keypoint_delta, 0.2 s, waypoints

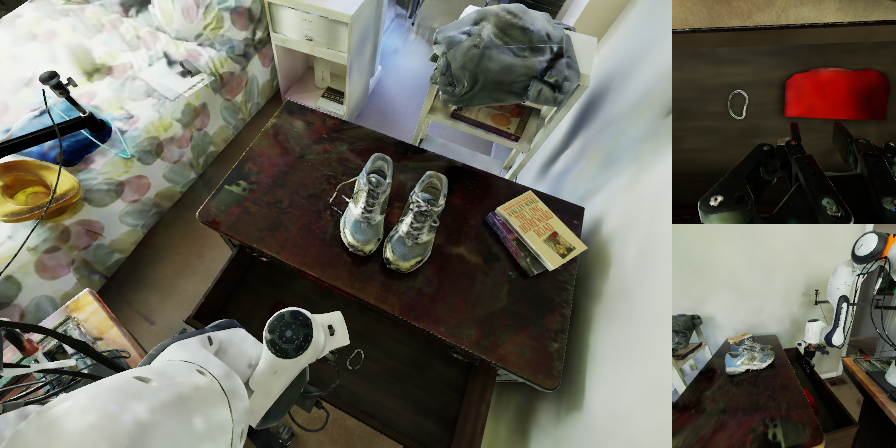R -55 814 87, 4 100 6, -88 0 47, 37. Camera 709, 1 89 46, 100 -1 0

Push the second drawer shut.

R470462472503498517509498509
